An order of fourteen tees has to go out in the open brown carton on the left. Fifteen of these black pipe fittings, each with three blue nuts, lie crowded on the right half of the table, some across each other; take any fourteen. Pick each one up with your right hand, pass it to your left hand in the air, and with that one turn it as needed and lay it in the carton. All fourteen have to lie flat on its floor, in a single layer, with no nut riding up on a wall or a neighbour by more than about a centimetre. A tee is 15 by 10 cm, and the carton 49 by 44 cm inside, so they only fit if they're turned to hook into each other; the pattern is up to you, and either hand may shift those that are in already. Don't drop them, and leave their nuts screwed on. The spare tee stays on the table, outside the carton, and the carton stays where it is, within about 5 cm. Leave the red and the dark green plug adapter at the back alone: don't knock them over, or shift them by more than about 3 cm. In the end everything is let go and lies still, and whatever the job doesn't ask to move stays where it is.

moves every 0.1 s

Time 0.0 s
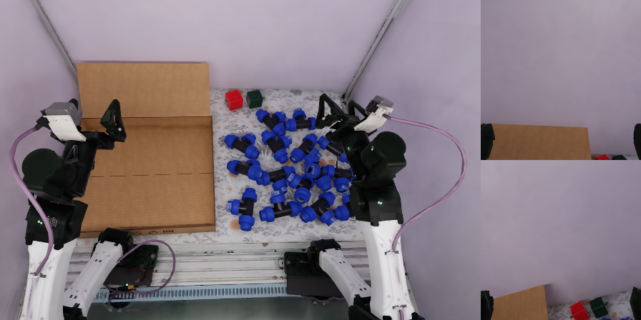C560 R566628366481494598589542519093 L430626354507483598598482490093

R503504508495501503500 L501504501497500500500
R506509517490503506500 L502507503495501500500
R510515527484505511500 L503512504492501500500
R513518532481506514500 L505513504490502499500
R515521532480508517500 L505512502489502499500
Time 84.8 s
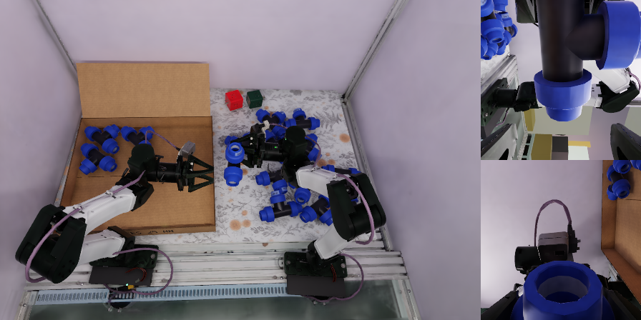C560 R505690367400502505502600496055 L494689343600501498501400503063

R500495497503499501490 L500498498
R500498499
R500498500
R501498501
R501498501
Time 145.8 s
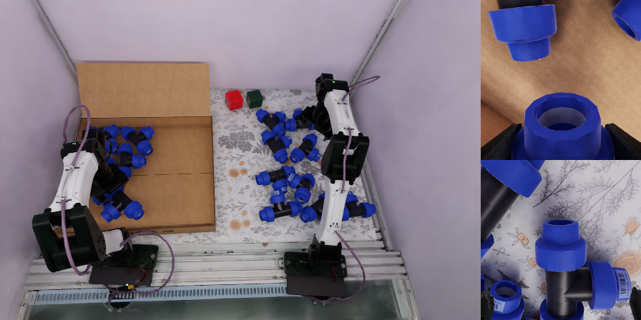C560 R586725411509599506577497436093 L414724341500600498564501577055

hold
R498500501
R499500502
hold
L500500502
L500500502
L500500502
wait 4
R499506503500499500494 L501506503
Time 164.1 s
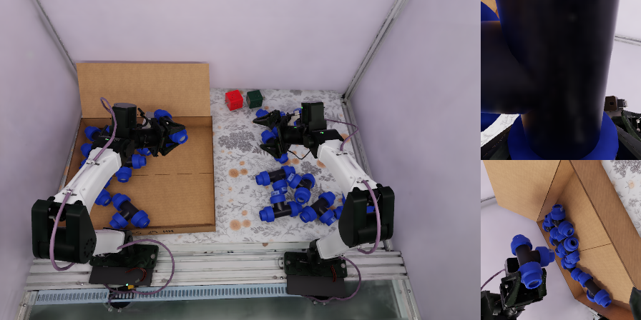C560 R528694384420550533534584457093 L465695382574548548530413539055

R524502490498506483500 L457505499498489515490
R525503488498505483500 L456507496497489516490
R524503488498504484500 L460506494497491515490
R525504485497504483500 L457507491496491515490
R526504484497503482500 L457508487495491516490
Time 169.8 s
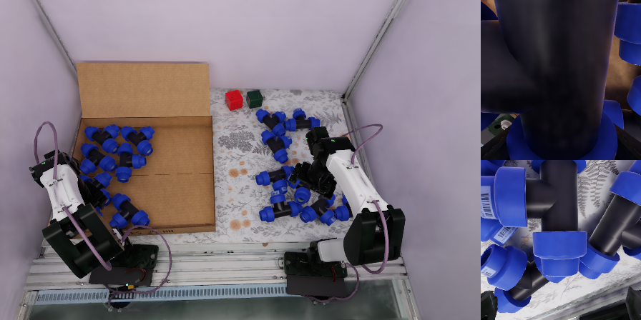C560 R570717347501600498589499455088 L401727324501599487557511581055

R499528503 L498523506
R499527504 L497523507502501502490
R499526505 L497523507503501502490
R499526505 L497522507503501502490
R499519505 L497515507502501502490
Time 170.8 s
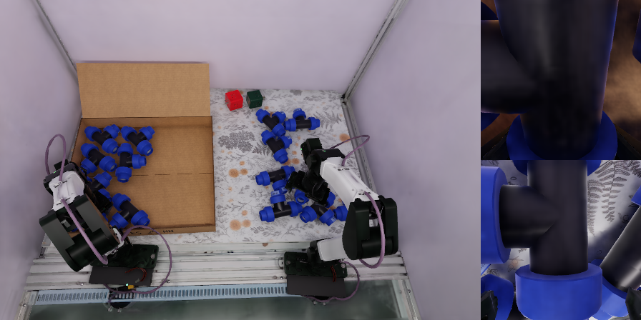C560 R570732347501600498589499455087 L401740324500599487557511582055

R499511502 L498508505
R500513501 L499509504
R500514500 L499510504
R500513500 L499509504
R500509500 L499506504
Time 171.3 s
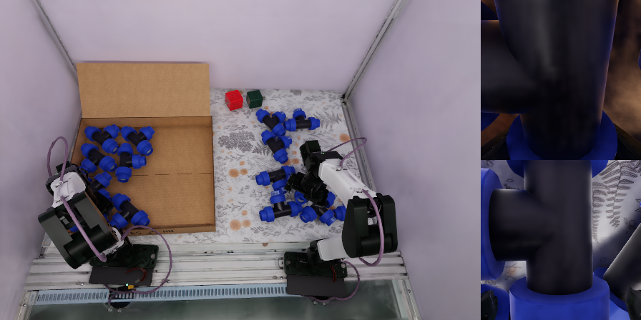C560 R570735347501600499589499455087 L401743324500599487557511582055

R499506501 L499504504
R500504500 L499502504
R500504499 L500502503
R500504499 L500502502
R500504499 L501502502
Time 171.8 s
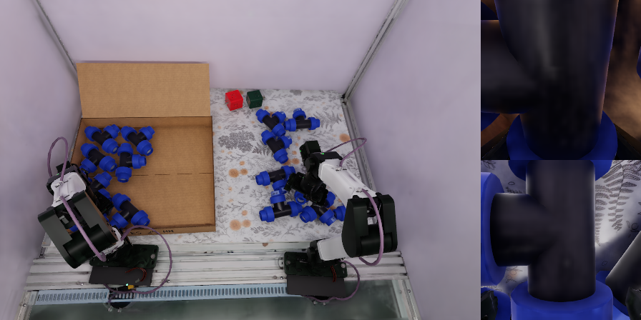C560 R570736348500600499589499455087 L401744325500599488557510582055

R500504499 L501501502
R500503499
hold
hold
hold
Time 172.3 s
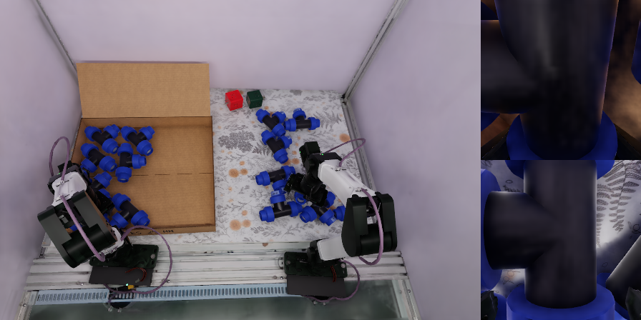C560 R570737347500600499590499456087 L401744325499599488558510581055

hold
hold
hold
R500500499500500500460 L499500500500500500514
R500500499500500500460 L499500500500500500508
R500500500500500500467 L499500500500500500506
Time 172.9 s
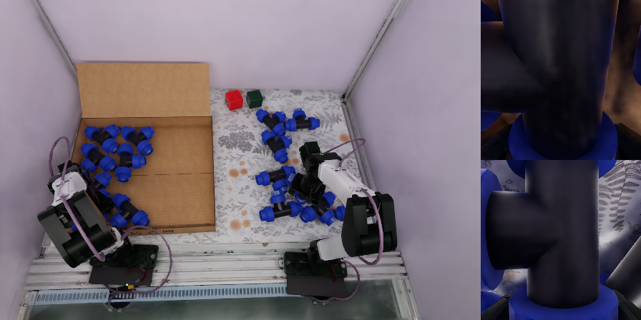C560 R570737347500600499590499456056 L400744325499599488558511581064

R500499500500500500486
R500499500500500500486
R500499500500500500486
hold
R500491500 L501485502
R500483500 L502469504
R496467504502501502490 L503450512503499499500
R493453508505503504490 L505438518506498499500
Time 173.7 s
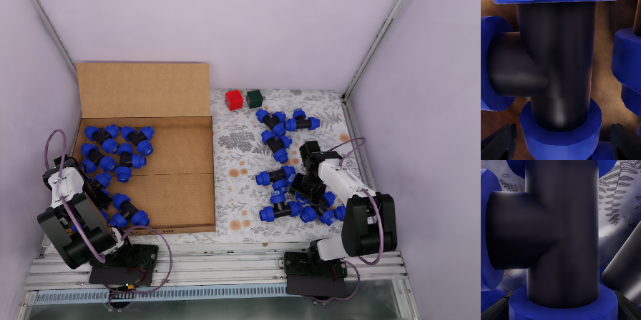C560 R570734347501600497590498456056 L399736328497599489558510581063

R484444517511506509490 L513441529512496497500
R477444520514509513490 L521449537516494494500
R474453519513510515490 L526461539517493491500
R472461517511510515490 L526468540518493490500
R473467516510510515490 L524472539518493490500
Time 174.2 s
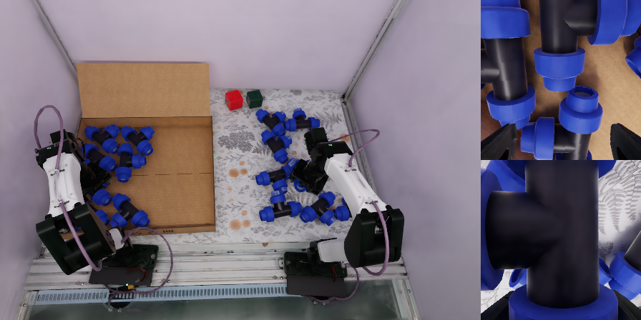C560 R564720353491599509585513450056 L403720342500600507555494583063

R473467518511509515490 L525474540519494489500
R472465520513509516490 L526473542519494489500
R472464522514508517490 L525473545520495489500
R471463525515508518490 L526472547521496488500
R470462527515508518490 L526472548521496487500
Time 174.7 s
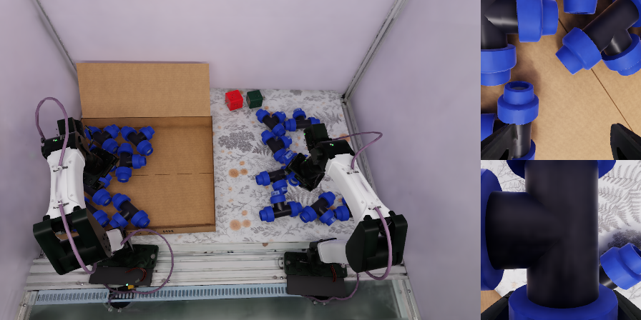C560 R558714355480597516579525443056 L411714354509597523550476583063

R469462528516507518490 L527472548520497486500
R468460528516506519490 L530472548520498485500
R468459527516506520490 L532471548520499484500
R469458528516505521490 L533471546519500484500
R467457528516504521490 L534469546519501483500
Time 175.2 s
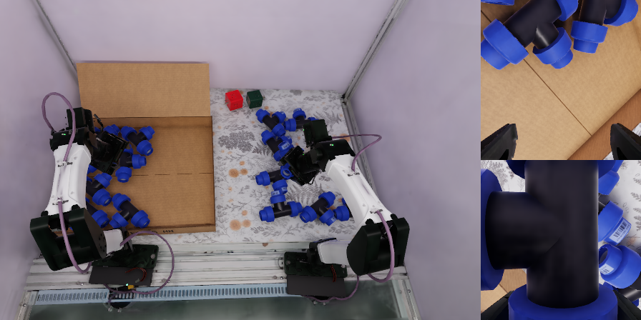C560 R551709360468592525569540440056 L420708367521589539543455578063

R466456528517504522490 L536467545519502482500
R465455527517503522490 L537467543519503482500
R465453526517502523490 L540466541518504481500
R465454525516502523490 L542465540518505480500
R466456523515501523490 L541466537517506481500
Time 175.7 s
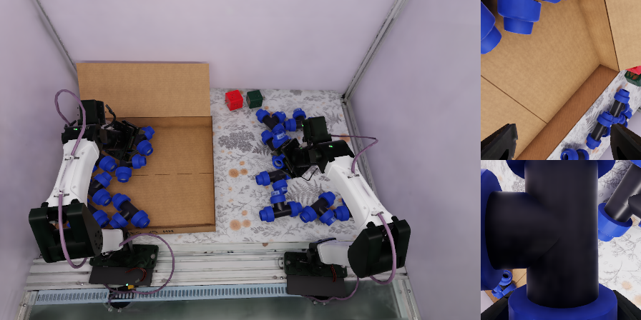C560 R542702366453581535555557439056 L434702380539577551534437569063

R465456521515500523490 L543465535516507480500
R464456520515499524490 L546465532516508479500
R466458517514498523490 L544466529515509480500
R465459515513497524490 L547466525514510479500
R464458514513496525490 L548468521513512479500
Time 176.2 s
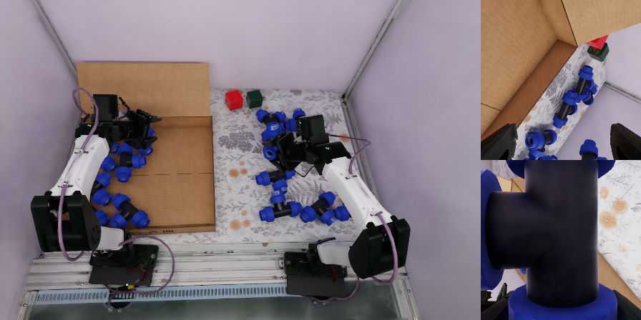C560 R534697370440569540542570442056 L448696389556562555525424560063

R466459512513496524490 L545472517512512480500
R465458510513494525490 L548474512511513480500
R464457509513493525490 L550477508510514479500
R467457507513493523490 L545480505508514481500
R466458505513492524490 L547482501508516481500
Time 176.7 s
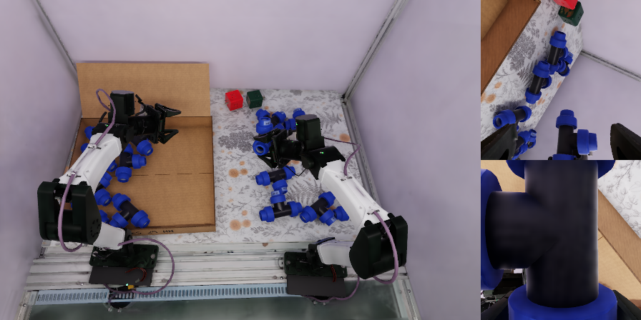C560 R525693372427555541528579445056 L464692393574545550516416552063

R466460502513491525490 L547482498508517481500
R470463501512491523490 L543483495507516483500
R469464497512489523490 L545485490507518482500
R469463496513488523490 L542486487506518483500
R470465495512488522490 L540488485506517484500
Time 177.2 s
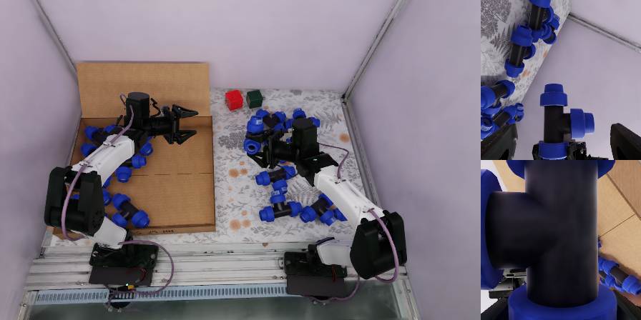C560 R517691372416538538515584448056 L479692392587531538509413549063

R473469492511488519490 L537490484506516486500
R477469492511489517490 L530489485506514488500
R480470491512490515490 L524489487506512490500
R482471492511491513490 L520490488506510492500
R484473493511492512490 L517492489505509493500
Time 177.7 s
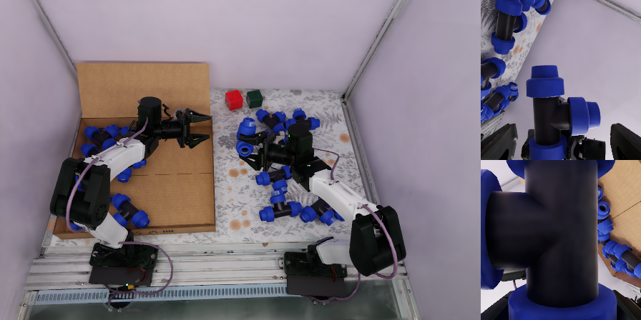C560 R512691369410528533508586449056 L489693388593521529506412547063

R486473494510493511490 L514493489505508494500
R487475493510493510490 L513494490504508494500
R487476493510493510490 L512494490504507495500
R487477493510493509490 L512494490504508495500
R489477494510493509490 L511495490504507495500
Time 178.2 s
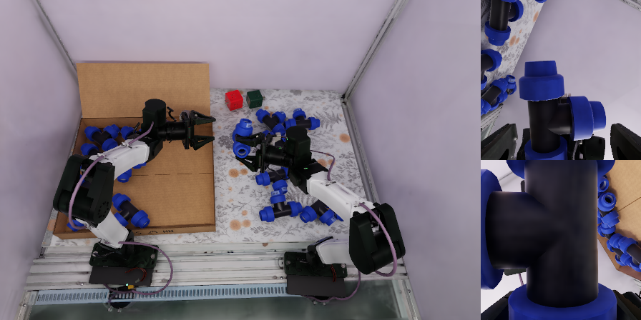C560 R510691368408523531505586450056 L493693387595518525504412546063

R491476495510494508490 L508495491504506496500
R492475495510495507490 L505495492504505497500
R493476496510495507490 L504493493504505497500
R493477496509495506490 L503493493504505497500
R494477496509495506490 L503493493504504497500
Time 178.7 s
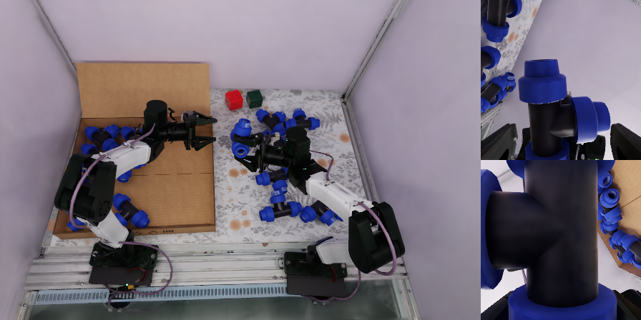C560 R509690368407521530504587451056 L493693386596516523504411546063

R494478497509496505490 L503494493503504498500
R495481498508497505490 L503495494503503498500
R497484500506498504490 L502496496502503499500
R499488501505499502490 L501497497
R500493501503500501490
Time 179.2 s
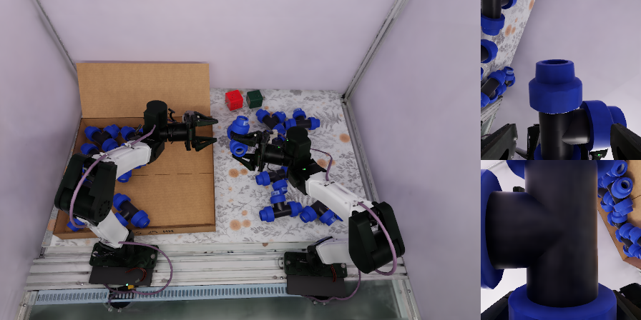C560 R507686366405515527502590456056 L494692385597514520504410544063

R501496502
R501496502
R501497502
R501497502
R501497502
R501497502
R501498502
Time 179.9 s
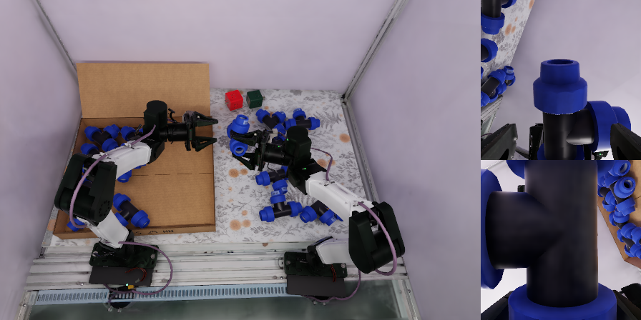C560 R507685367405514527501590457056 L494692385597514520504410544063

hold
hold
hold
hold
hold
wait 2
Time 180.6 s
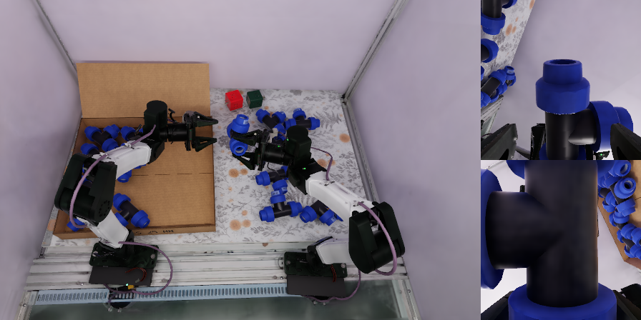C560 R507685367405514527502590457056 L494692385597514520504410544063

hold
hold
L500498501
L500498501
L503499502501499499531
L506500502501499498531
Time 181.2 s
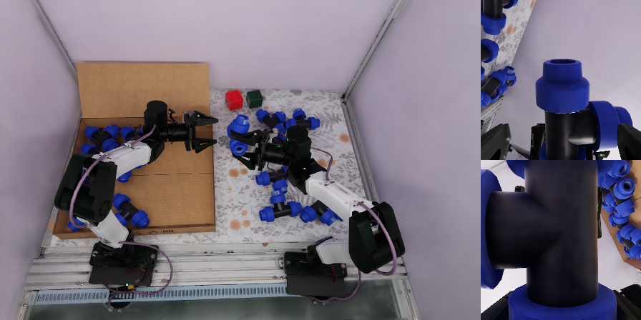C560 R507685367405515527502590457056 L494692385597514520504410544082

L510501503502499497521
L514504503502500496500
L520508505500500497500
L525511507
L527510507
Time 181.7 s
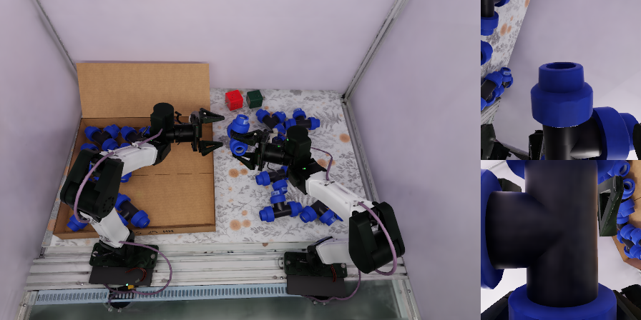C560 R507685367405515527502590457056 L499693385597512520503409541092

L526504509
L522498511501498498500
L515496511501498498500
L512498510501498498500
L511499508
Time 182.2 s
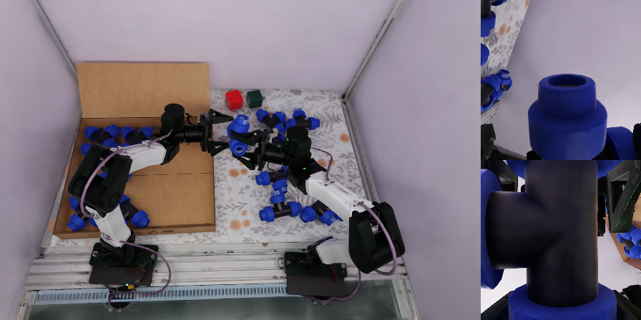C560 R507685367405515527502590457056 L506694386597512520503409542092

L513499508
L514499507
L514499507
L513499507
L510499507
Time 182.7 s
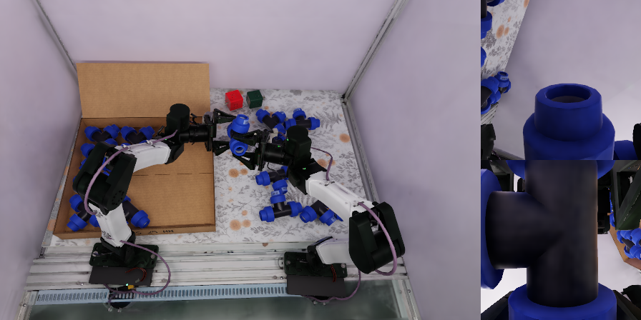C560 R507685367405515527502590457056 L510695387597512520503409542092

L507499506
L505498506
L504498505
L504498505
L504498505
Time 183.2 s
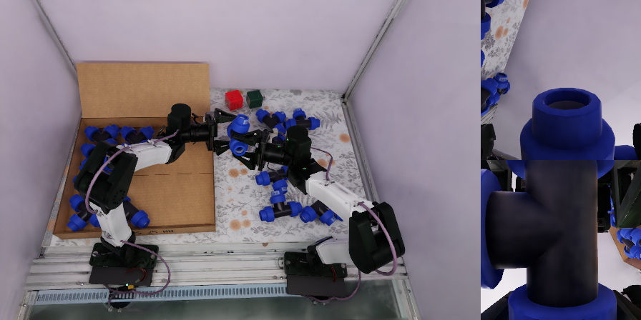C560 R507685367405515527502590457056 L511695388597512520503409542092

L504499504
L503499502
hold
hold
hold
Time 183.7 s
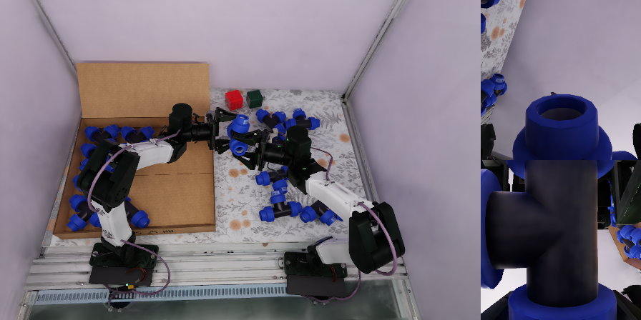C560 R507685367405515527502590457056 L512695389597511521501409542092

hold
hold
hold
L499501500500500500460
L499501500500500500460
L499501500500500500460
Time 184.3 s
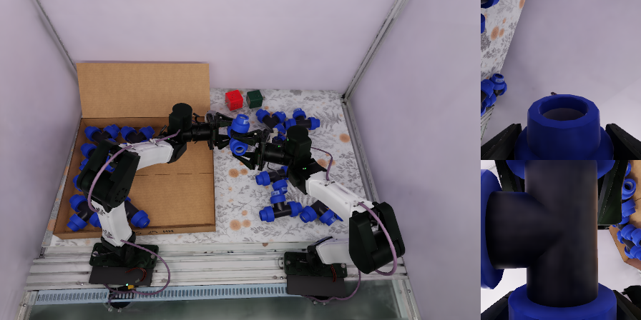C560 R507685367405514528502591458056 L512694389597511521501409542056

L499501500500500500485
L499501500500500500485
L499501500500500500485
L499501500
L500501499
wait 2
R500501499499500500539
R500501499499500500539
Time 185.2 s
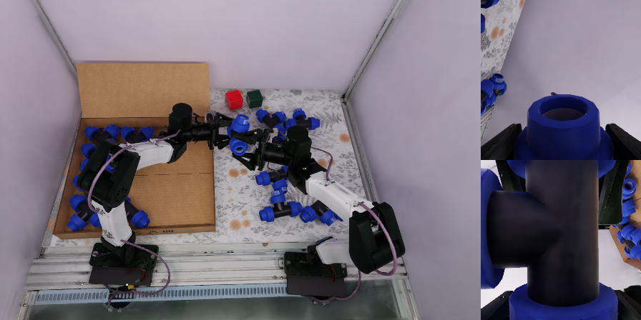C560 R507684367405514528501591458076 L512695389597511521501409542056

R500501500499500500531
R500503500
R500505501
R499505500
R499505501
R514503496 L490500502
R528501492 L482501505
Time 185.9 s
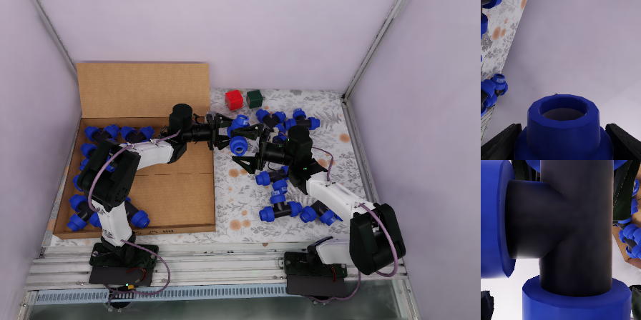C560 R508683367405513528501591459092 L511696389597511521501410543056

R540504485502500496500 L472502507501500501490
R544509477506499492500 L464501510503500502490
R530517475505497491500 L471499506503501502490
R517529478506495486500 L480500500505502506490
R507538480507495482500 L489500494507503509490
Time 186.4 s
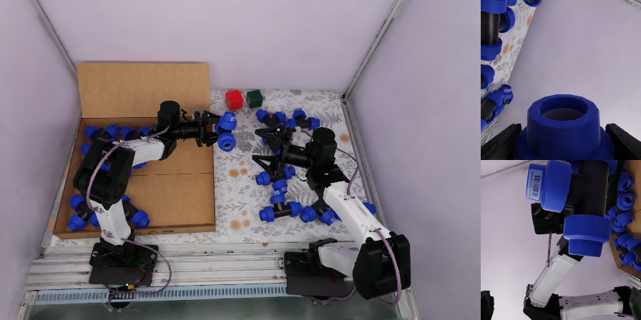C560 R522679363407515533505595471093 L501699393596515524503409542056

R503543483510494478500 L493501491509503513490
R503541484513495477500 L496497490511503514490
R501538485515494476500 L498494490512503515490
R498535485516493475500 L501493491513503515490
R497533485516491475500 L502493490512503515490
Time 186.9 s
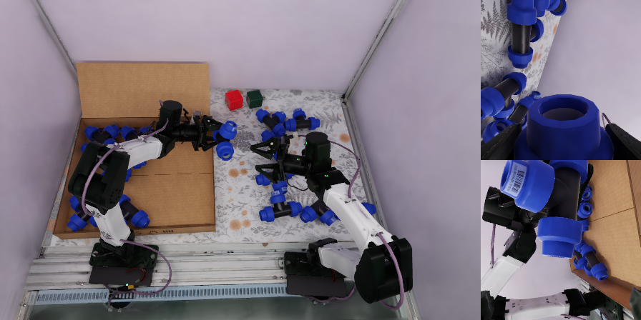C560 R522690359410532531530595487093 L500704391593529524520408534056

R498531486517490475500 L503495487512504516490
R499529486517489475500 L502495485511505516490
R500530486516488475500 L501495485511505516490
R501530485515487475500 L500494484511506515490
R502530485514486475500 L499494483511507515490
